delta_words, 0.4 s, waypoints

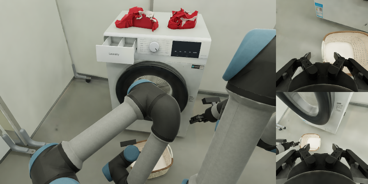R 329 722 619, -31 87 39, 94 20 29, 85. L -58 997 565, -10 89 44, 98 1 21, 85. Camera 1218, 0 64 77, 100 0 0

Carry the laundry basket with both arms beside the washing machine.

R left 32 down 145 away 34 tipaway 0 open 1 L right 0 open 1
